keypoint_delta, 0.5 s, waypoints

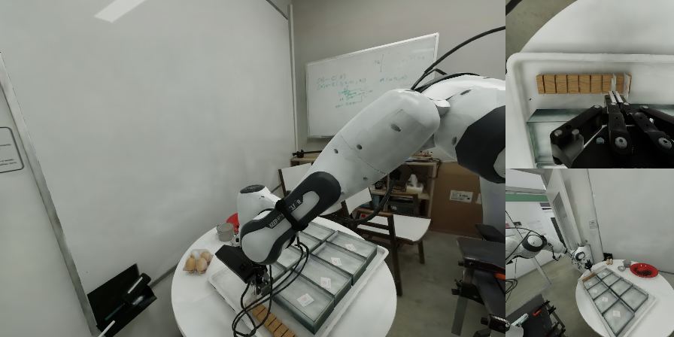R -31 523 523, -4 100 2, -66 -4 75, 2. Camera 628, -2 24 97, 100 9 0

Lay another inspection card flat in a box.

R508490502499500502505501495
